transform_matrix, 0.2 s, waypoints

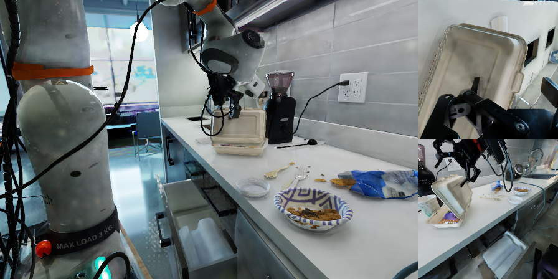R 571 245 195, 32 70 -64, 24 59 77, 82. Camera -13 -449 290, 55 80 -24, 82 -58 -4
matrix: -0.916 0.241 0.320 0.571 0.400 0.591 0.701 0.245 -0.020 0.770 -0.638 0.195; gripper: 0.082

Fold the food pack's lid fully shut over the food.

matrix: -0.945 0.225 0.237 0.616 0.327 0.657 0.680 0.270 -0.002 0.720 -0.694 0.178; gripper: 0.083
